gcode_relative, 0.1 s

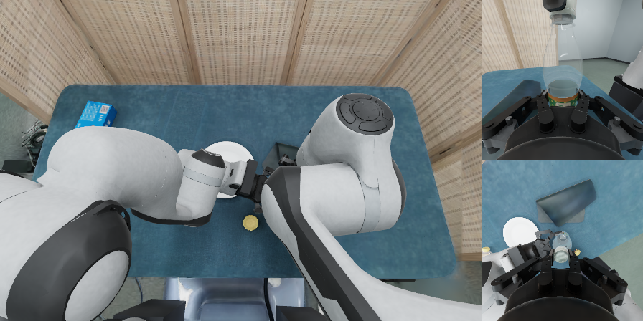R 405 -162 240, 0 3 -100, -52 -86 -3, 29. L 403 -159 99, -21 -94 -25, -98 22 1, 54. Camera 228 -27 844, 36 1 -93, 4 -100 1

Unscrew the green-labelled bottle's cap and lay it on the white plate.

T1 G91 G1 X0.0 Y-0.2 Z3.8 A0.0 B0.0 C3.9 S0.4
T2 G91 G1 X0.0 Y0.0 Z0.0 A0.0 B0.0 C0.0 S14.7
